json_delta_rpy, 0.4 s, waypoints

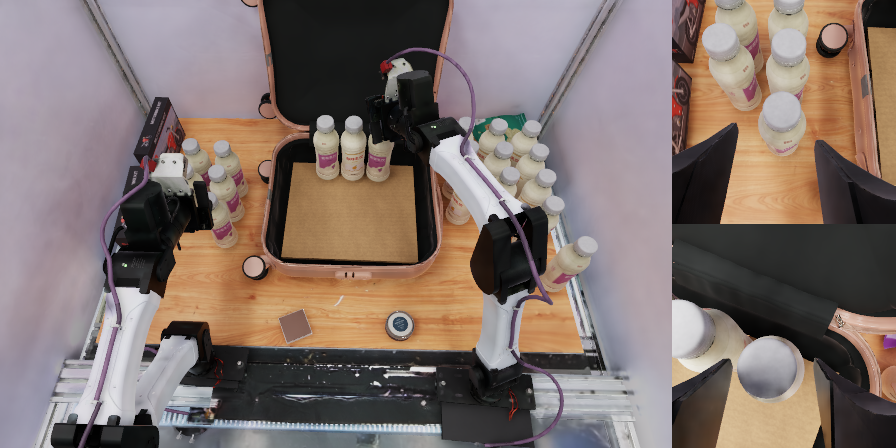R 514 -59 247, 78 38 -50, 44 -90 1, 59. L 264 322 247, 92 5 -39, 5 -100 -1, 57. Camera -189 -25 961, 51 6 -86, 10 -100 -2

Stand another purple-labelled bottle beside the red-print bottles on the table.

{"right": {"position": {"x": 5.2, "y": 2.6, "z": -7.7}, "rotation": {"roll": 0.4, "pitch": -1.0, "yaw": -0.4}}, "left": {"position": {"x": -0.1, "y": 0.2, "z": -0.2}, "rotation": {"roll": 0.0, "pitch": 0.0, "yaw": 0.1}}}
